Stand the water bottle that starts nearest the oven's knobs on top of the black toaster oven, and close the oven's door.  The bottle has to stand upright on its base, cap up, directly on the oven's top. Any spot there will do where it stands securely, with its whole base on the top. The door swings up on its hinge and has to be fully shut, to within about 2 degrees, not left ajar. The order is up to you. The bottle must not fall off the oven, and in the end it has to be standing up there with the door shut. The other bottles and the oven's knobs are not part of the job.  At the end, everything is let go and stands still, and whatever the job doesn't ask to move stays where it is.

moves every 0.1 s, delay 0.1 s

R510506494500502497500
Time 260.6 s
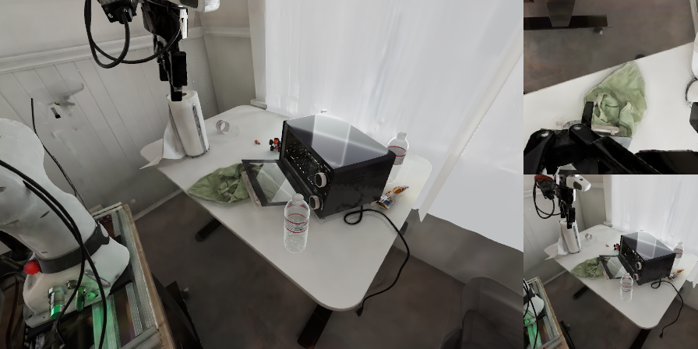C538 R447537380468594511452474583088e368468308

R519512488500503494500
R530519481499505491500
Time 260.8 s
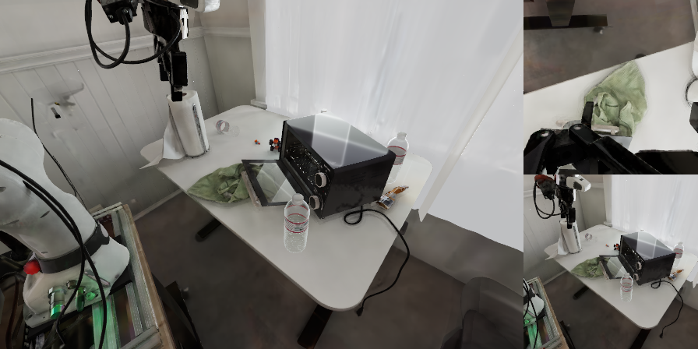C538 R447538380469594512452474584088e368468308

R537523475499506489500
R537524474499506488500
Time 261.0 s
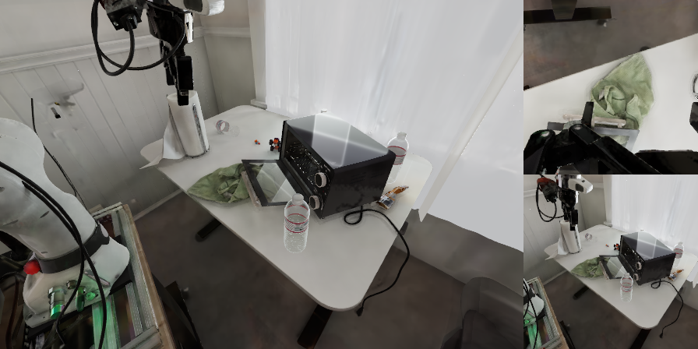C538 R453541377474596512454477586088e368468308

R538524473499505488500
R538524472499505487500
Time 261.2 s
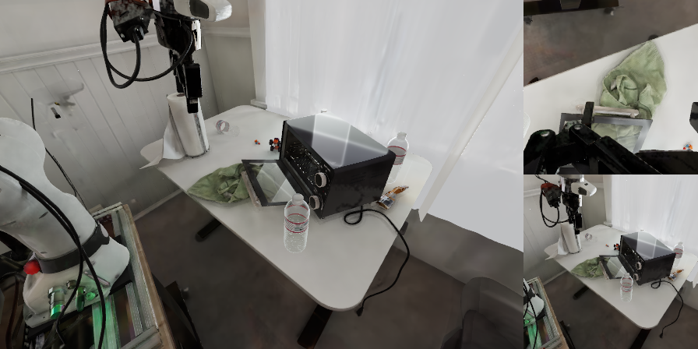C538 R457544375478597513456479587088e367468308

R537523472499505487500
R537524472499505487500
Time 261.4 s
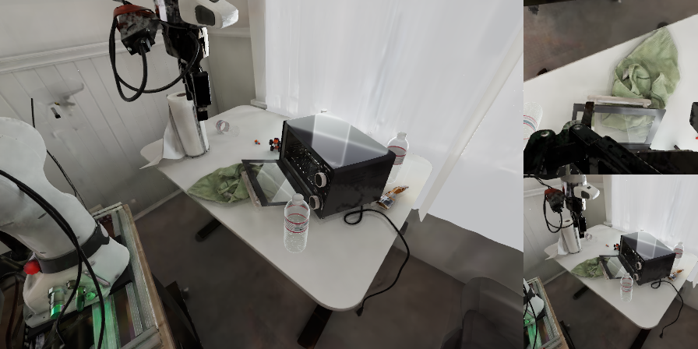C538 R463548372485598513457481588088e367468309

R538524472498505487500
R537524472498505487500
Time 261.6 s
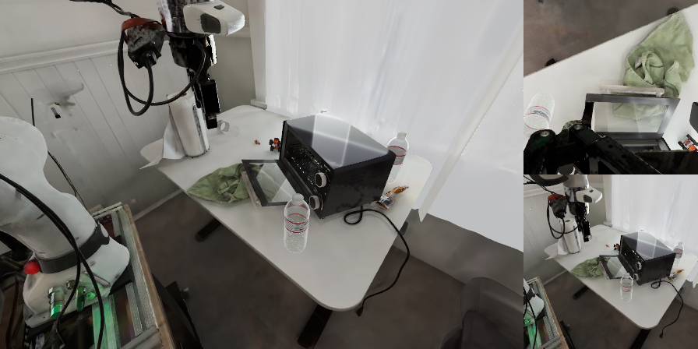C538 R469551368491599513459484590088e367468309

R538524472498506487500
R539525472498506486500
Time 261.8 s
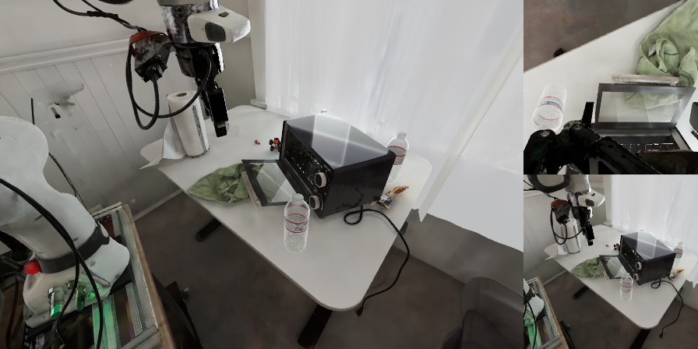C538 R474554365498599513461487591088e366468310

R538525472498506486500
R538527473498507485500
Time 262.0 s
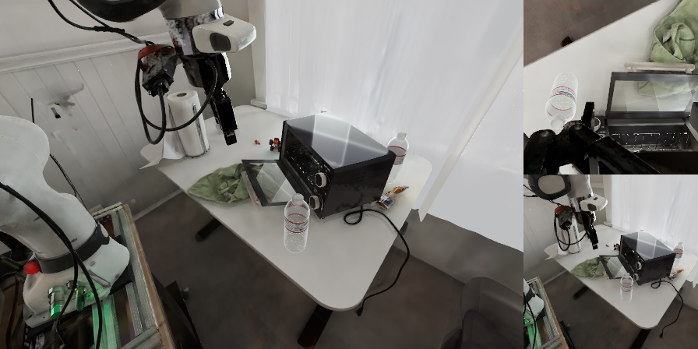C538 R480558362505599513464490593088e367467311

R538527474498508484500
R531523478498508486500
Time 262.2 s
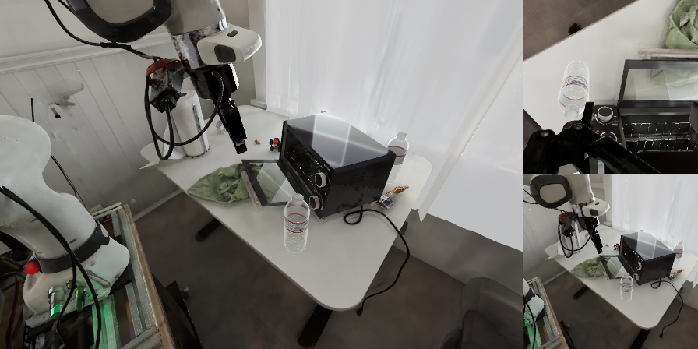C538 R487562358515598512467493594088e368467312

R530524478497508487500
R531526479497507488500
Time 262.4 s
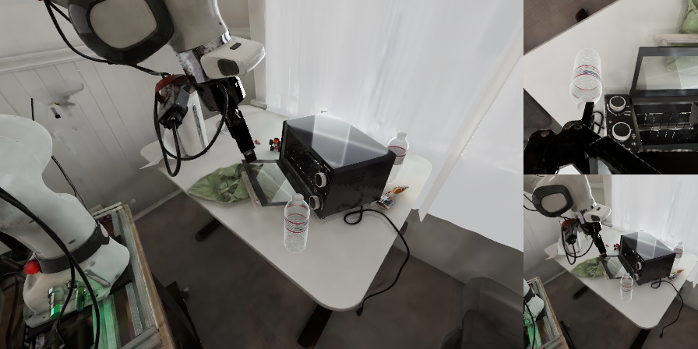C538 R490565355520597512469495595088e369466313

R528523481498506491500
R527526483498504494500
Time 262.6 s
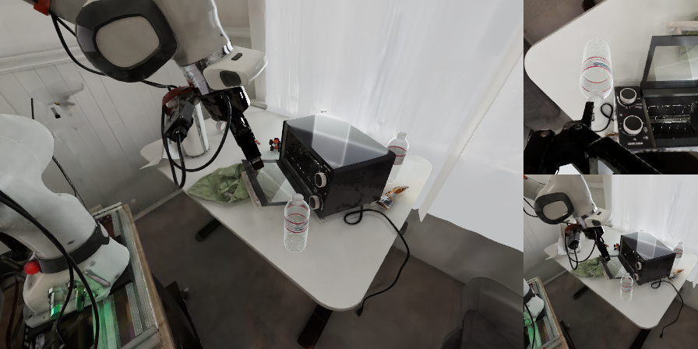C538 R494569353526596510472497596088e371466315

R527526484498503497500
R526525485
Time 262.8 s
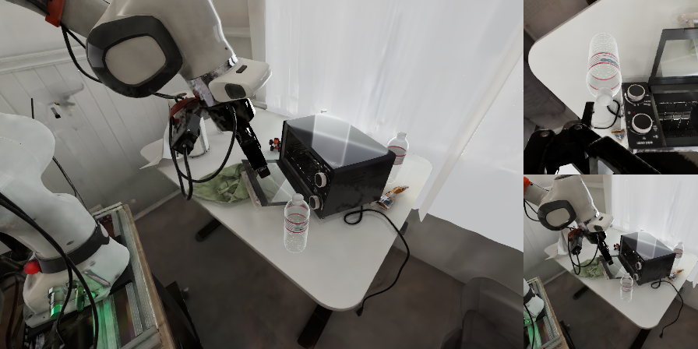C538 R498572351529595510474498597088e374465317

R525523486
R522517488
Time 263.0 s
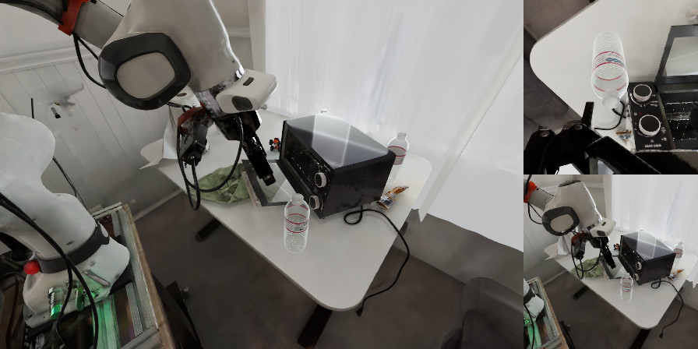C538 R501577349529595509476498597088e380464318

R519514491
R516511493
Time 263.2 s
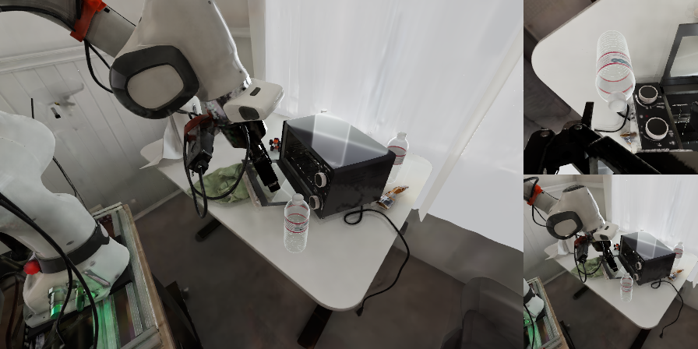C538 R503580348529595509476499597088e383463320

R514510495
R513508496
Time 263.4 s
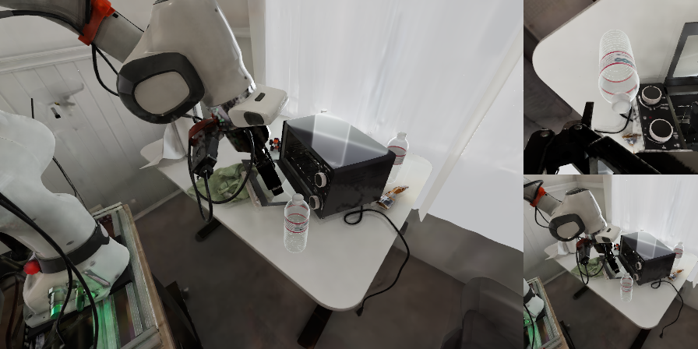C538 R504581348529595508476499597088e386463320

R512508496
R512507497
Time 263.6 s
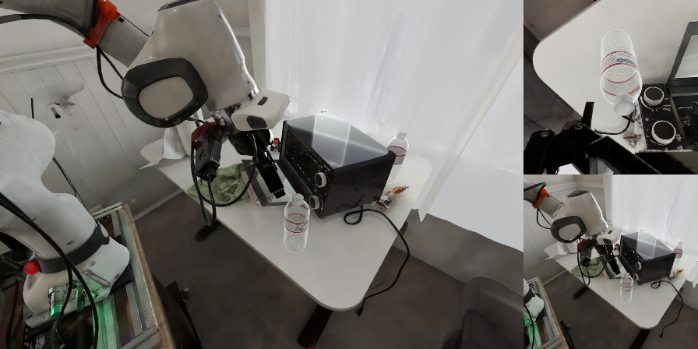C538 R505582348529595508476499597088e387463321

R512508497
R510506498
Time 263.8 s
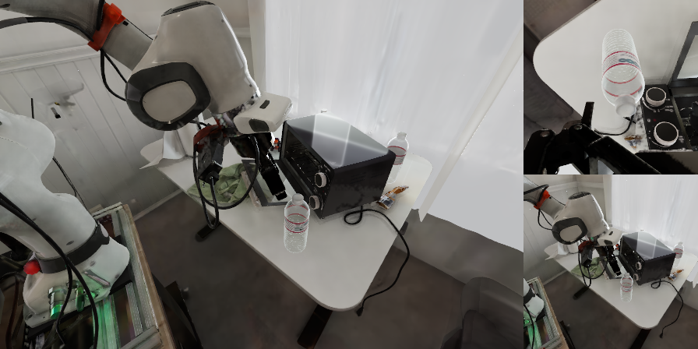C538 R505584347530595508476500597088e389463321

R509503499
R508501499
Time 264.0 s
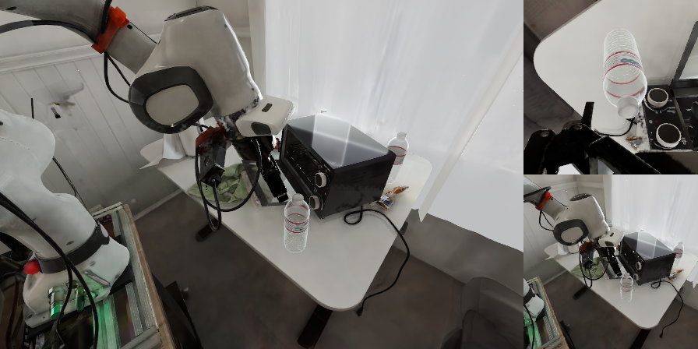C538 R506585347529595507476500597088e390463322

R507499500
R506498500
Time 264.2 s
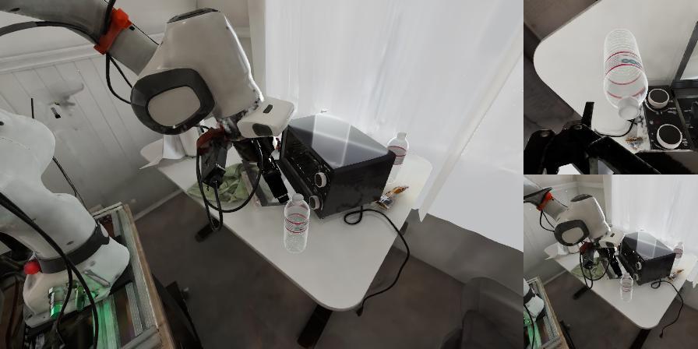C538 R506585347529595507476500597088e391463322

R506498500
R505499500
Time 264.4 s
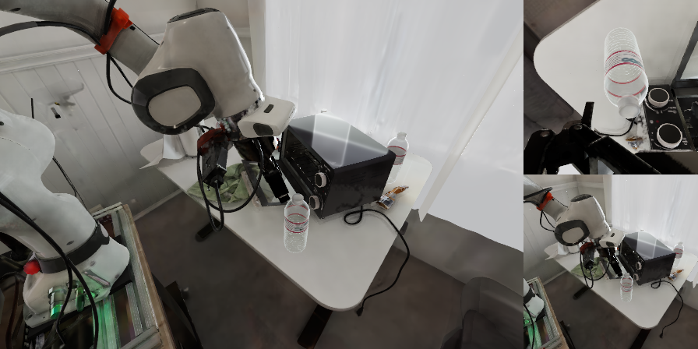C538 R507585347530595507476500597088e391463322

R503500500
hold
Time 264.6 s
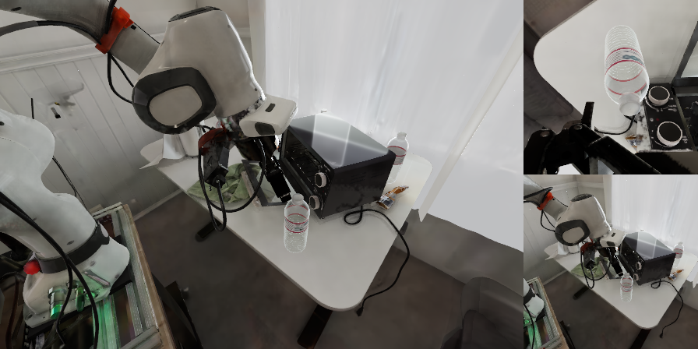C538 R508585347530595507475500597088e392463322

hold
hold
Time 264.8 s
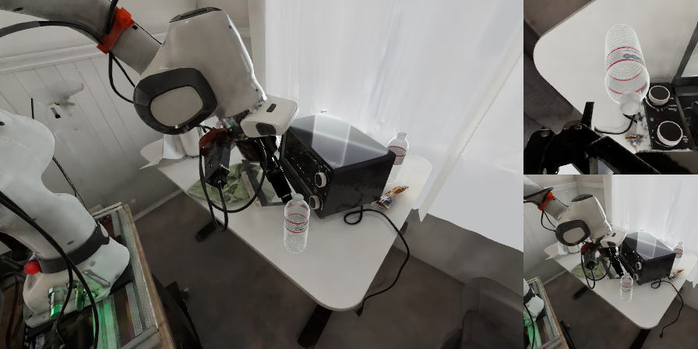C538 R508585347530595508475500597088e392463322

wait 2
R505510500
R510520500
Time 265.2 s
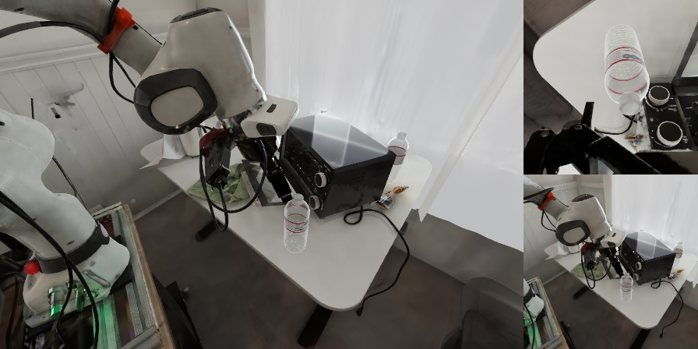C538 R508585347530595508475500597088e393463322

R515533500
R518543501
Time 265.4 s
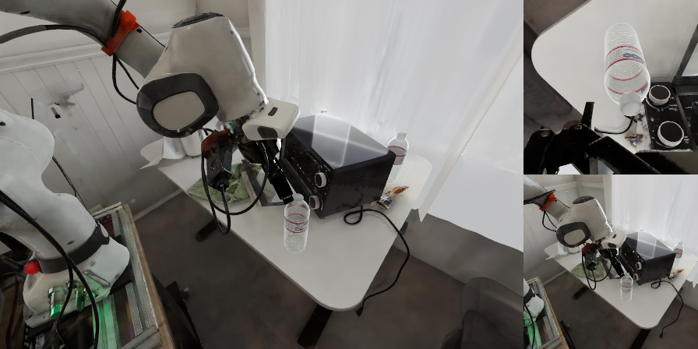C538 R509587347531595508475500597088e395463323

R519546502
R518545502
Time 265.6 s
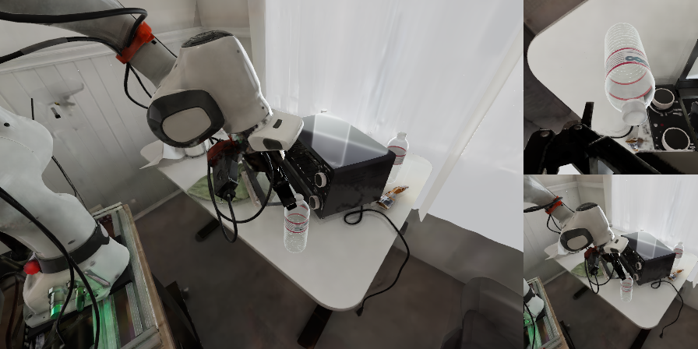C538 R511593347531595509475499597088e401464326

R516539502
R514532502
